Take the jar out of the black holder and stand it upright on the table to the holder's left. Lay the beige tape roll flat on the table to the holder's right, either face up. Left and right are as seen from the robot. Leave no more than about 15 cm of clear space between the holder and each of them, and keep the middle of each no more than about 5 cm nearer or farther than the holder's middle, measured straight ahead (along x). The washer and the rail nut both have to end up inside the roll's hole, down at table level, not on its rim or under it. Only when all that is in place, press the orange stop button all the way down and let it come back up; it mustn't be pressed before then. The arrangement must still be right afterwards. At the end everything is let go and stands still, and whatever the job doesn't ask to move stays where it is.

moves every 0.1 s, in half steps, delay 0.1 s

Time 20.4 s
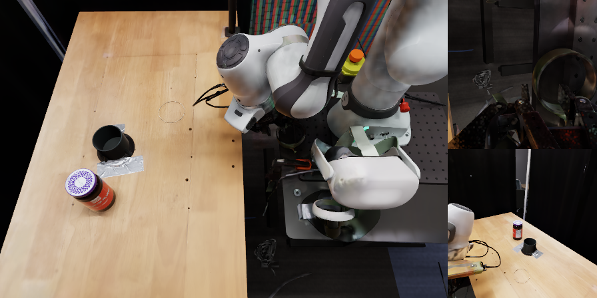C563 R536677351537593507593463500038e565513357

R502522503
R504520502
R504520502
R507520503
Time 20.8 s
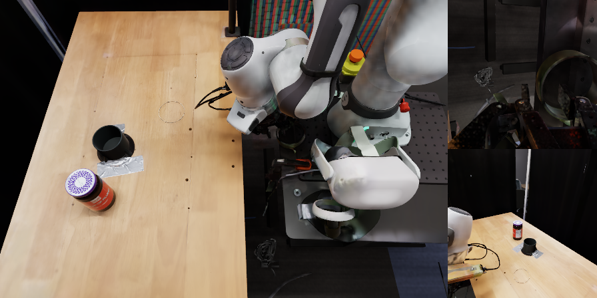C563 R536681351535593506593464503038e562514358

R507522503
R507516503
R504510502
R501506502
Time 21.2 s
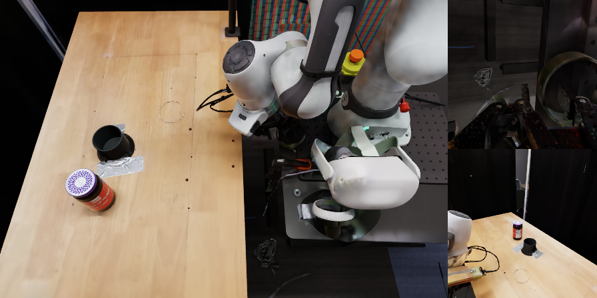C563 R537683352535593506593464503038e559516360

R500502503
R498502504
R498502504
hold
